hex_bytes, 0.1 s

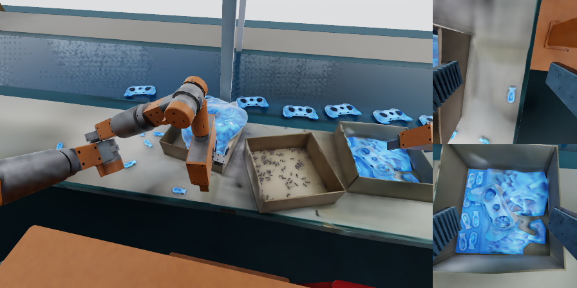R 561 449 388, 10 84 53, 99 -4 -12, 88. L -26 506 334, 5 100 2, -11 2 -99, 88. Base. Head 11 49. Camera 606, 0 75 66, 100 0 0

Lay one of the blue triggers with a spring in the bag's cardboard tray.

80080080080080080000362F85D9007D77B485B004800800800800800
